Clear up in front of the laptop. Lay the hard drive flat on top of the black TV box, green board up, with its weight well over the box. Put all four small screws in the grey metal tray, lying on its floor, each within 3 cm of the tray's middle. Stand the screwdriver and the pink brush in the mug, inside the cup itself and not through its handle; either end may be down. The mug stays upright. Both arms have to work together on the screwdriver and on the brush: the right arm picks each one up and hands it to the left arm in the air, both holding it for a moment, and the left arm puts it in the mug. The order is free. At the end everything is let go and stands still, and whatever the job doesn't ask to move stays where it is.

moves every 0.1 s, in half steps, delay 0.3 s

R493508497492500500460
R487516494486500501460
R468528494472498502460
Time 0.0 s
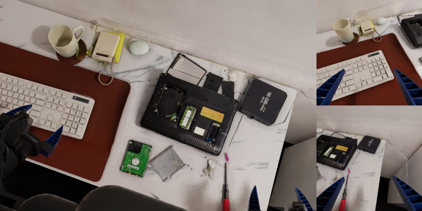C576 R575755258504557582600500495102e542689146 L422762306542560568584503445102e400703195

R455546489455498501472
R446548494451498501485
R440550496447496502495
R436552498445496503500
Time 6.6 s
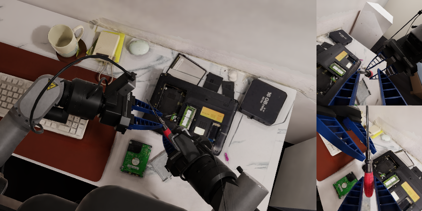C576 R506752293453564561579500561021e586697205 L501741300592532479501444417035e397716261

L502500500500500500481
L501498496500500498489
L501498496500500498489
L501498496498500498489
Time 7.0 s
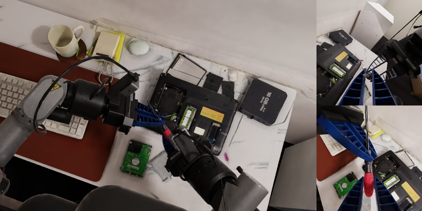C576 R506752293453564561579500561021e586697205 L503741300592532480501444417012e398716262

L502498498
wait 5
R500500500500500500518
R500500500500500500518
R500500500500500500514
L497504505
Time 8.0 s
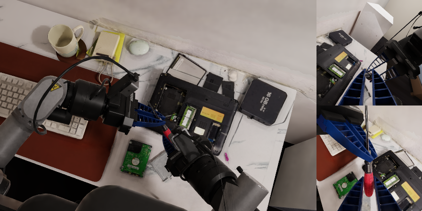C576 R506752293453564561579500561022e586697205 L503741299593531480501444417012e399716261

L499504504
L499504504
hold
R508490488
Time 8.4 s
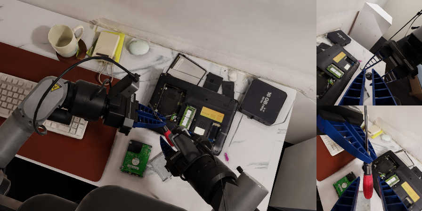C576 R506752293453564561579500561037e586697205 L503741299593531479500443418012e399717261

R516478478
R537482462491504496500 L484498509
R555490450484508493500 L467496517
R571526457473512487483 L432494540501498504490
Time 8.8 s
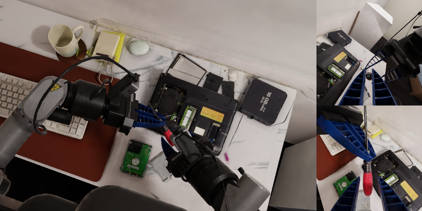C576 R507751292454564561580500561037e587695204 L503741299593531479501443418012e398716261

R579560466462518481483 L405492557501494506490
R587576475459520478490e498506529 L398496583505482517490
R588582472455522478500e491516534 L402504593505474527490
R591584474455524476500 L405506598508468531490
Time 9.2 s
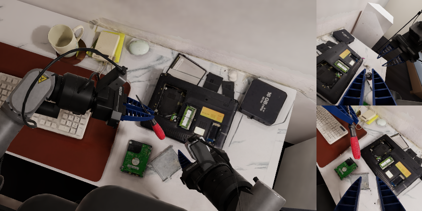C576 R519754283463577553584504554026e592688202 L493740305593533480502444417012e394713263

R591582476455522476500 L408508600509464533490
R582580472455522480500 L410506599509466535490e456448517
R581576476459520480500 L410504599509466535490e466448523
R558556482471514485500 L410504601509466535490
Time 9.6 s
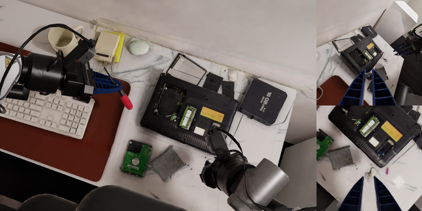C576 R539772276485595527593504537021e591690209 L472741325586551501530451418012e384705266

R535534491482510491500 L412504601511466535490
R513516495491504496500e502484530 L412502601511466535490
R502504500e509474527 L412504599509466535490
R504498501 L415502598509468535490
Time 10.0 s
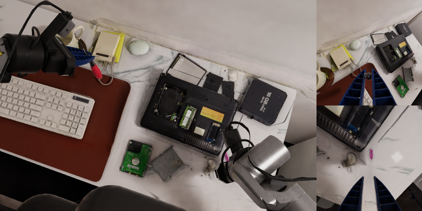C576 R553785271499600503597500524021e587694218 L452743346566571525562467429012e378695270

L421502593507470533490
L444500566504478522490
Re507482513 L467498541505486513490
Re507482513 L485500519502494508490
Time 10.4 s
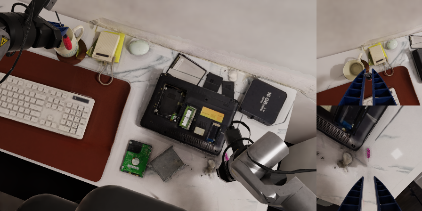C576 R554787270500600500597500523021e588691222 L433745367537582543584491447012e379689277

R504498501 L501498504
hold
hold
hold
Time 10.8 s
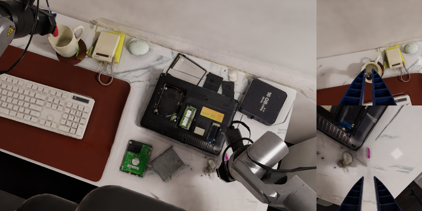C576 R554787271500600500597500523021e588689223 L426745375525584548589500454012e382687282

hold
hold
hold
hold
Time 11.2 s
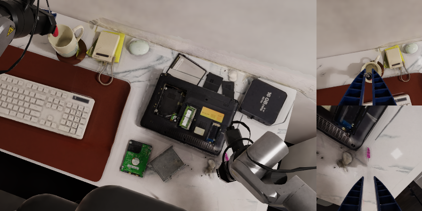C576 R554787270500600500597500523021e588689224 L426745375525584548589500454012e382687282

hold
R498518502 L500514500
R499534506 L502526502
R500544502 L500554502
R500546498 L500578500
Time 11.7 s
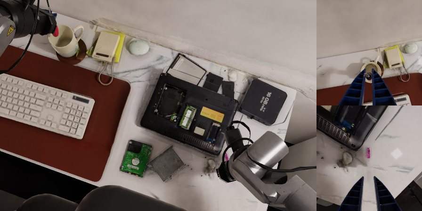C576 R554787271500600500597500523021e588689224 L426745375525584548589500454012e382688282

R499534494 L499590496
R501520496 L497590496
R502508498 L498566498
R500504498 L498542498
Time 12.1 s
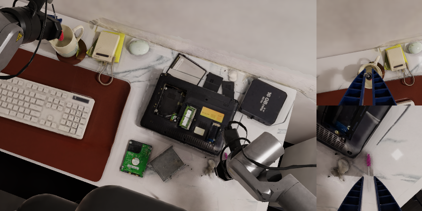C576 R554795272500600501597500523021e586693225 L427756375525584548589500454012e385692281

R499502496500502500480e504492507 L498524500
R502502498500502500480e504492507 L498518500
R502500500498498500492 L498510500502500500517
L498504500500500500517
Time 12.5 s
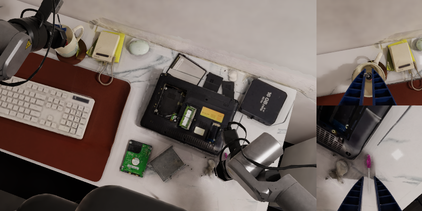C576 R554796272500600501597500523015e585693225 L428768375525584548589500454012e389697281

L496504501500500500513
L496502501
hold
hold
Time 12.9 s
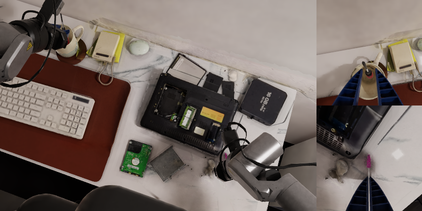C576 R554796271500600500597500523001e585693226 L428770375525584548589500454027e389698281

hold
R502478500 L495490493
R502456498 L491480487
R501444504 L483460475
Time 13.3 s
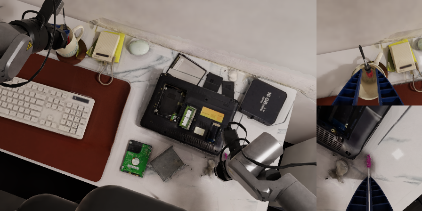C576 R554796271500600500597500523001e586692226 L428770375525584548589500454027e389698280

R499444504 L481444465
R499466504 L482454471
R499488504 L488470480
Re504488507 L492488489
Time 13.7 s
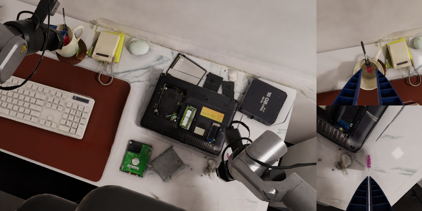C576 R554788271500600499597501523001e588689226 L426764372526584548589499454027e385696278

Re504488507 L495496497
L497502496
Le504508497
Le504508497
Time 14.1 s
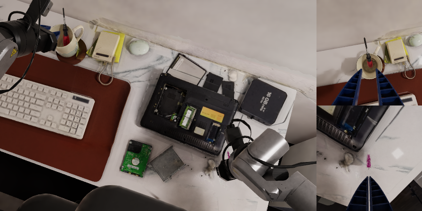C576 R554785271499600500597501523001e589686226 L424758368526584548589500454027e380693275

hold
R498482500 L513498485499504496500
R495460503504500501500 L527494472496510491500
R465446521520492506500 L555484446496520480500
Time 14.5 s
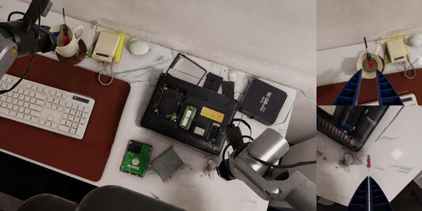C576 R554785271500600500597500523001e590685226 L424758368525584548589500454027e380693274

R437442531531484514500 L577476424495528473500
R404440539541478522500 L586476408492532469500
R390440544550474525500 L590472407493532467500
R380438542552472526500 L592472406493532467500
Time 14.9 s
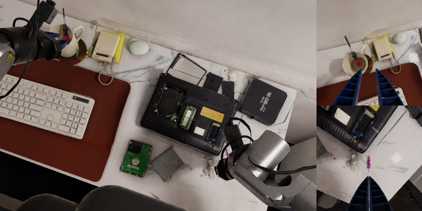C576 R549777274496600509596501527000e592683224 L433756359540581542582489444027e378693271

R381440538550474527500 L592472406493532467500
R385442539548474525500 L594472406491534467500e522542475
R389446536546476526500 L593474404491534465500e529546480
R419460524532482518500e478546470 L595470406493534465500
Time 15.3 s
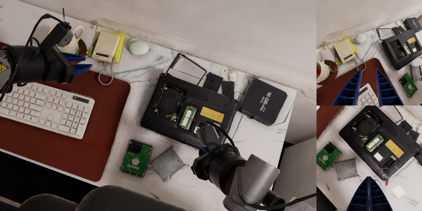C576 R527763285475587543589503546000e593683217 L453750339567570524560467427027e376696264

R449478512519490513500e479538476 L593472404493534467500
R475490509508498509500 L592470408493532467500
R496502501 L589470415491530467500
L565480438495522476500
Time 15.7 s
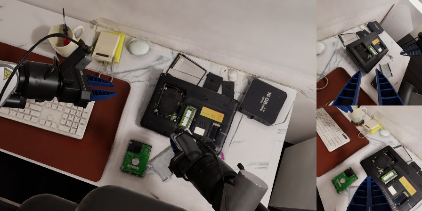C576 R507753292455566560580499560000e591690211 L473744318586551500530451418027e381704261

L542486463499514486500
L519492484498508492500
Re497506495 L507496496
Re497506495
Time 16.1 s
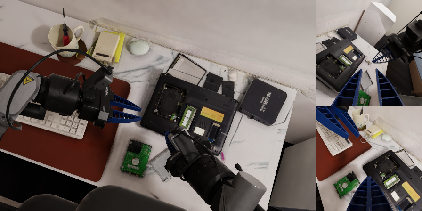C576 R505752293453564561579500561000e589692210 L488740303592534482504444417027e389711260

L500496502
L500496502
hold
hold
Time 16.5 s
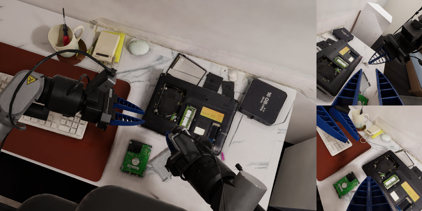C576 R506752293453564561580500561000e589693210 L490739301593532479501443418027e390712261

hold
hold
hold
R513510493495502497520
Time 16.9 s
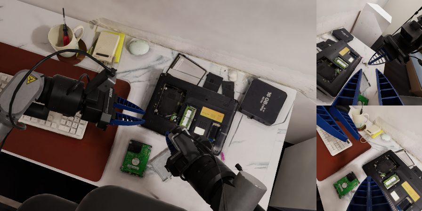C576 R506752293453564561580500561000e589693209 L490739301593531479500443418027e390712261

R526520489488506492520
R557540477473514485514
R577552466462518483500
R593560463459520478500
R602568461456522474500e500494522
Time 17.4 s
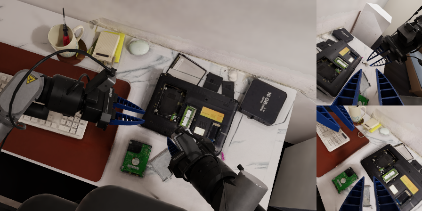C576 R510757291459571557582502557019e590692210 L490739301593531479500444417027e390712261

R600566462455522476500e495502525
R599564466455524478500
R596562471459522478500
R591560468459520478500
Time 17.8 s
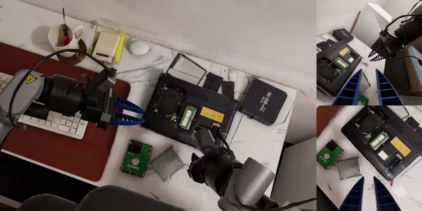C576 R529771281479592534591505542020e591689215 L490739301593531479500444417027e390712261

R565542477470516483500
R541526490484510489500
R515512495493504497500
R504502501e502490512
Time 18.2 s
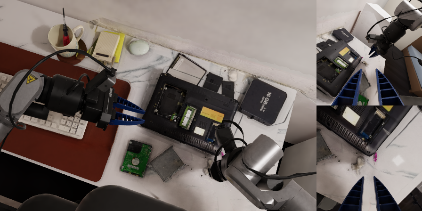C576 R548783273497600505597502526020e588690222 L490739301593531479500444417027e390712261

Re504488511
R507498503
hold
hold
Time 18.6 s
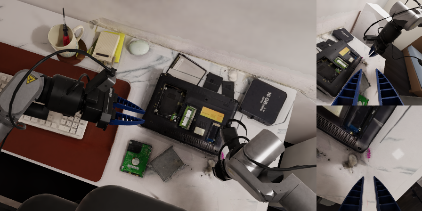C576 R551786271499600500597501523020e587690224 L490739301593531479500444417027e390712261

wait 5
R494520501500506500500
R490538500500510500500
R491548496498508500500
R495550493
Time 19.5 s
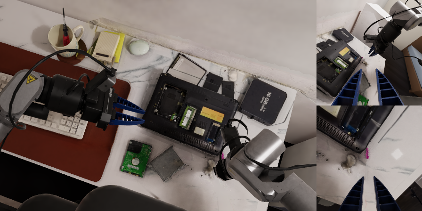C576 R552786272500600501598500522020e587690225 L490739301593531479500444417027e390712261

R497534495e490508510
R499520494e496500511
R502506502
hold
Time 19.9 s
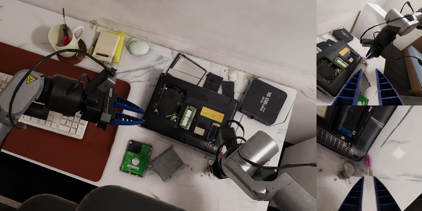C576 R551795272500600501598500518020e584694226 L490739301593531479500444417027e390712261

R500500498500500500481
R500500498500500500481
R500500498500500500493
hold
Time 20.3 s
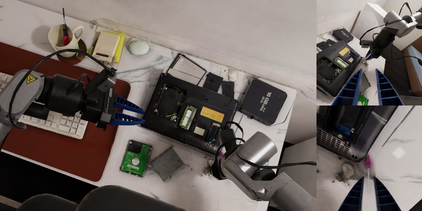C576 R551796272500600500598500518014e584694227 L490739301593531479500444417027e390712261

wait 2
R500478500
R500456500
R499444506
R499442506
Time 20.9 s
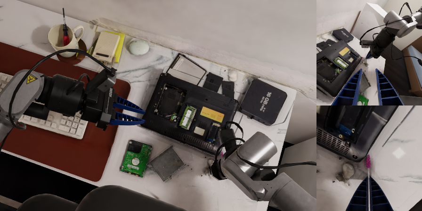C576 R551796271500600500598500518002e585693227 L490739301593531479500444417027e390712261

R499466506e512474510
R499488506e504484511
hold
hold
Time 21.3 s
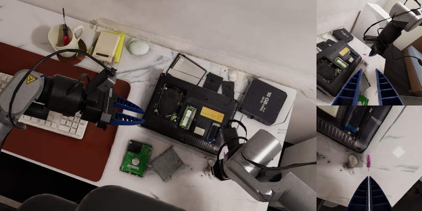C576 R551786271500600500598500517002e588689226 L490739301593531479500444417027e390712261

hold
R496480503
R495462503
R468448523518490507499
R440440536533482514499
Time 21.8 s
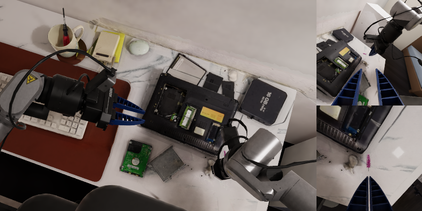C576 R551785271500600500598500518002e589687227 L490739301593531479500444417027e390712261

R412438538545474520499e520482467
R398438543551470522499e515494460
R389440538550468525499
R392440540550470527499 Le491492504
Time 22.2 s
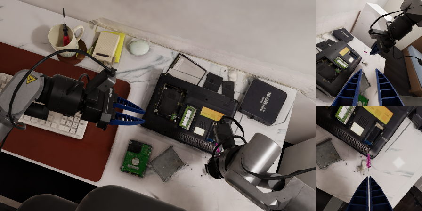C576 R542774277492598517596503527002e591683224 L490739301593531479500444417027e390712261

R398440539550472525499 Le491492504
R403444536547474521499
R425462525534482516499e481542467
R452478514521488512499e482536473
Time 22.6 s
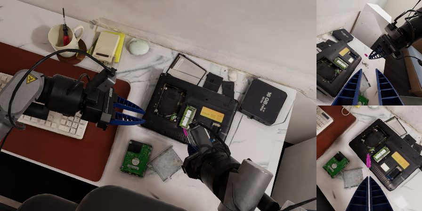C576 R519760288468581549587504550002e593685217 L490738301593531479500444417027e390711261

R481490508507496507499
hold
hold
hold
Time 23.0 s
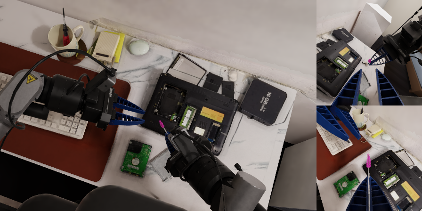C576 R505752293453564561579500561002e590691211 L490739301593531479500444417027e389711261

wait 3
L512504498
L521508494
L542516488
L558520484
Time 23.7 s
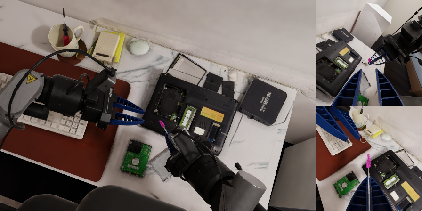C576 R506752293453564561579500561002e590691211 L490739301593531479500444417027e390711262

L550516484
L533510489
L521508494
L517506495
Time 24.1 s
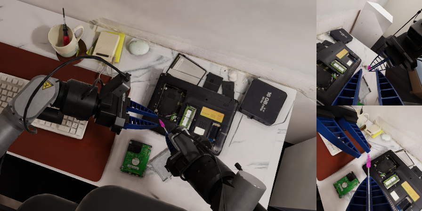C576 R506752293453564561579500561002e590691211 L499742299593531479501444417027e394714262

L510504498500500500472
L504500499500500500472
L500500500500500500487
L500500498500500500495
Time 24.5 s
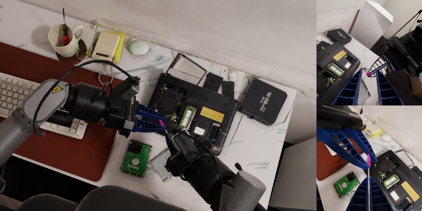C576 R506752293454564561579500561002e590691211 L503744298593531479500444417020e397715262

L500500498500500500495
L500498498500500500495
L500500498
hold
hold
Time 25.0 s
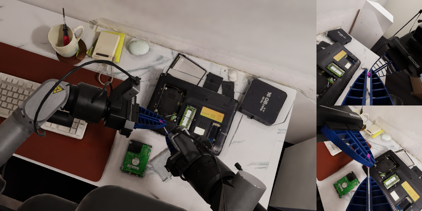C576 R506752293453565561579500561002e590691211 L503744298593531479501444417005e397715262

hold
hold
hold
R500502500502500500514
R500502500502500500513
R500502498500500500509
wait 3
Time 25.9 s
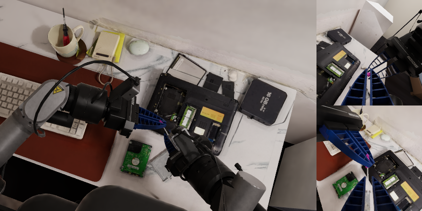C576 R506752293454564561580499561013e590691211 L503744298593531479500444417005e397715262

R508488488
R516476476
R531490461490496492500 L487498509
R539508449480494482500 L473496516
R538550464471490469500e501488545 L440494538500498502495
R528586474462486463500e476522576 L417492553501496504495
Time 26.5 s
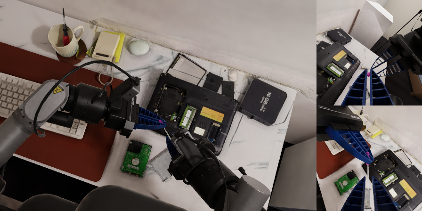C576 R508750290454566560579500561013e592689210 L503744298593531479500444417005e396715262

R527604480459486459500 L405496574504484511495
R527610480457486458500 L404500582506476519495
R527608480457486458500 L407504588507470525495
R525604483459486459500 L410506593510468529495
